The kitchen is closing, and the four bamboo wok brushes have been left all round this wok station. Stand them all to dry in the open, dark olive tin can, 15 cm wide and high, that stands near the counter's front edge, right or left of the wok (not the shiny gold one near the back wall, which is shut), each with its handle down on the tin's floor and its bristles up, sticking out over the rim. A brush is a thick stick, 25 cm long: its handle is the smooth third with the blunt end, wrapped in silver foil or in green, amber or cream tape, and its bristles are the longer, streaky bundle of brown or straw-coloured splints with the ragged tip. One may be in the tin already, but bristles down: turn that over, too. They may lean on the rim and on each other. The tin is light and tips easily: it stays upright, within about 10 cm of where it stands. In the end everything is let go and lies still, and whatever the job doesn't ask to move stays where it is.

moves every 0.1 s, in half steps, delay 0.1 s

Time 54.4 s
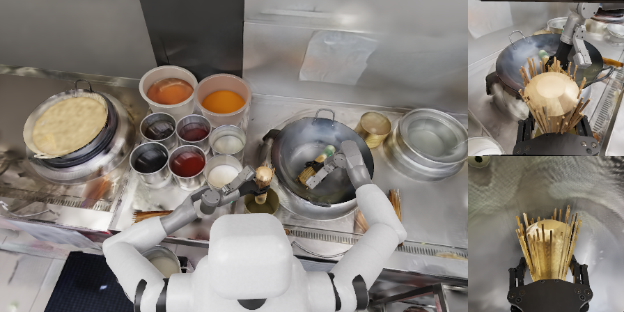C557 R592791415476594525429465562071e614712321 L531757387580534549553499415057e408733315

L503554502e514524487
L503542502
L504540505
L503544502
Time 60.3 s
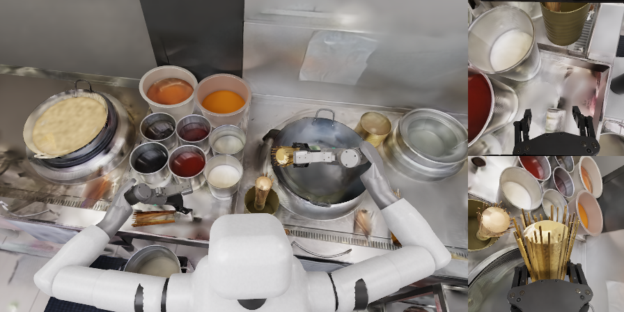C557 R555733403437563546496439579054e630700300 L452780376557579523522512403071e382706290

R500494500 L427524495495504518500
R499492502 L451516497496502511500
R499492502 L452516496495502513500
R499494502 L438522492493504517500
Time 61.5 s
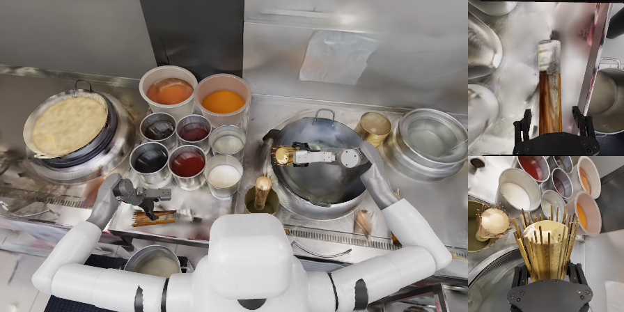C557 R555732403437562547497438578054e630700300 L417792372529595508511505401071e382704291

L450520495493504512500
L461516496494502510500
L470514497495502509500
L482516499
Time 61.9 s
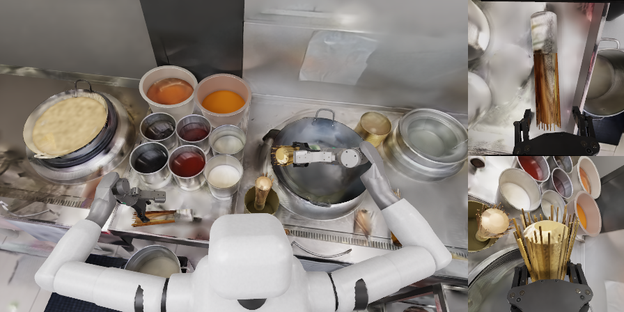C557 R555732403437562547497438578054e630700300 L408795371521598503508501400071e382705293

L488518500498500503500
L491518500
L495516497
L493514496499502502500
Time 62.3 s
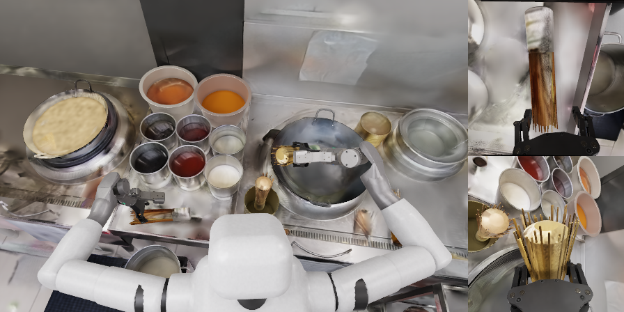C557 R555732403437562547497438578054e630700300 L406798371518598502508501400071e383706294

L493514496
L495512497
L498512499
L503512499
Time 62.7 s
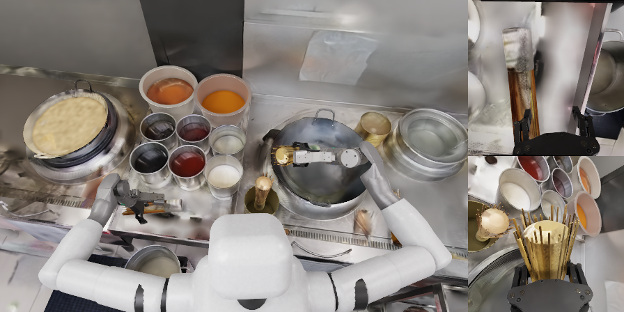C557 R555732403437562547497438578054e630700300 L405800371518598502507500400071e383707295

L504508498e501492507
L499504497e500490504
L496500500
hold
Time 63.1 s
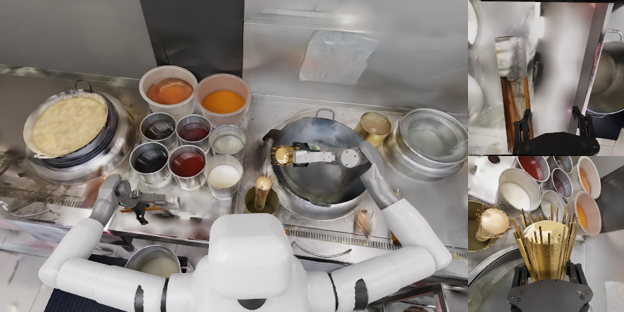C557 R555732403437562547497438578054e630700300 L405802370518598501506500400071e383706296

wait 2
R480482495494502503490 L488498509502500504500
R460464493487504507490 L479496520506500506500
R446450490488504509490 L481496521507500504500
R447448488488506509490 L486498517506502501500
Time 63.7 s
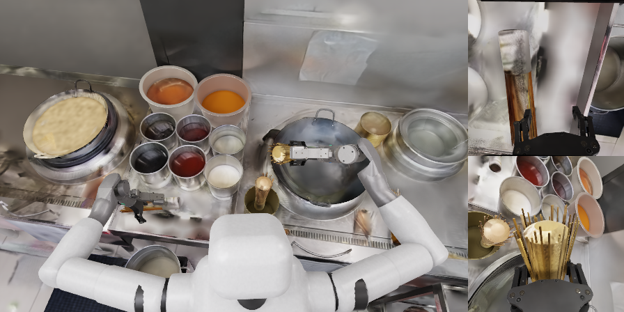C557 R550727402436563544501443582054e629700303 L403801373515599504506503400071e383706296

R445448487486506508490 L486498517506502501500
R465468492493502505490 L490498513
R466468490493502508490 L491498511503500502500
R458462485487506511490 L489498515505500503500
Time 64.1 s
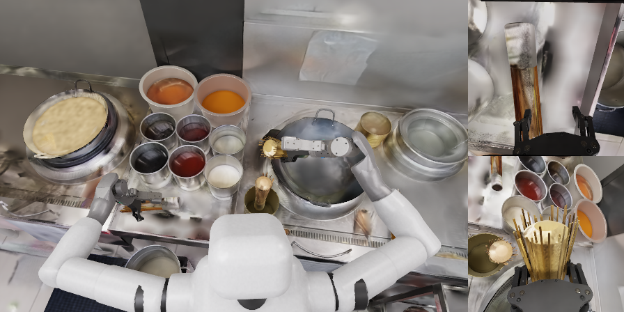C557 R541719400434563542508451587054e627700308 L400801375514599507506506400071e383706296

R445448480488506514490 L486498517
R464464487492504509490 L490498513503502502500
R465468485490504513490 L490500513
R456462480485506519490 L488500516506502501500
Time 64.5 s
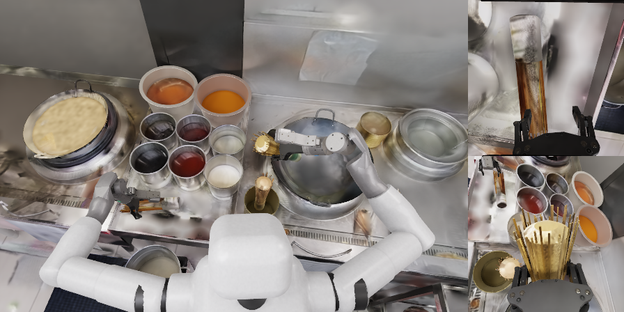C557 R532711397431560539516460590054e624700312 L397801378512599509505509401071e384706296

R455460479487506518490 L486500517506500501500e501492507
R455466474486506524490 L482504520505502503500e503494511
R450468467482506531490 L474506526507502504500
R454484463480504532490 L478510527507502499500
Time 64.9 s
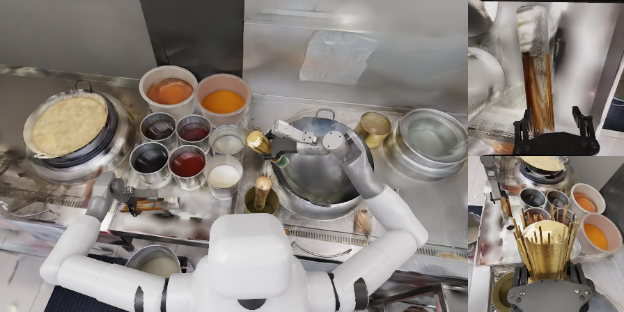C557 R523702392423552537526474593054e622703314 L394801382511598514504513401071e384706298

R457494462481504533490 L480514523505502498500
R465510460481506533490e491568472 L485522519503502495500
R468520454481504533490e492570461 L491528516502502492500
R479536451481504533490 L494532510501502489500
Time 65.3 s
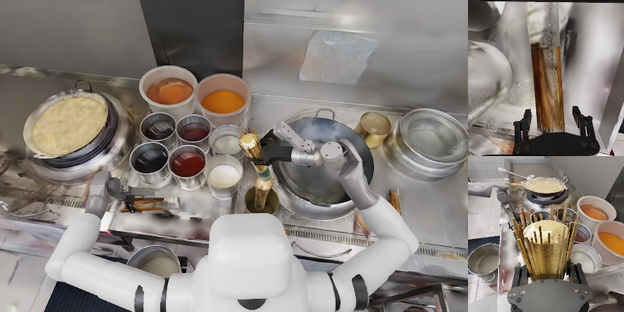C557 R514700384413536534534493594054e621714310 L390804387514598517502517402071e386708301

R488546452484506532490 L501536507501502487500
R505562459490510526490 L504540505500502484500
R514570462494512522490 L507542504498502483500
R516562468493508517490 L505536503499500486500
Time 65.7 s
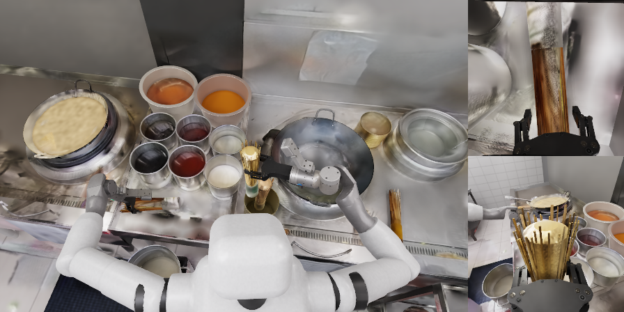C557 R513708376409518538539508592054e623723295 L391811388525595518501518402071e389713305

R523562472498510512490 L505530503500500488500
R533562478504516509490 L507528504500502488500
R531560478502512505490 L508524502499502490500
R537556484502512504490e505492434 L504514500
